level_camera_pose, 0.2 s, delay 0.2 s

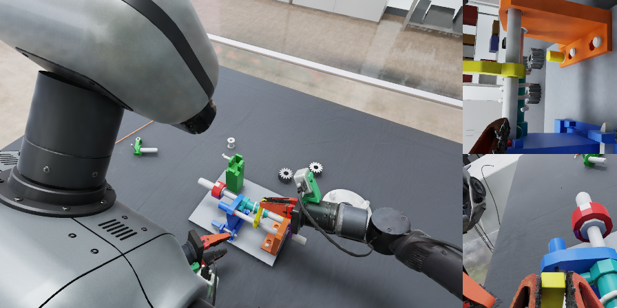R 81 524 308, -89 23 39, 45 46 76, 11. L -19 602 252, 85 30 44, -17 94 -31, 51. Camera 696, 0 76 66, 100 0 0
R520631327411523539545546576011 L495650313585530544483594469051

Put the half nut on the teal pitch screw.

R524636335405512529524587543000
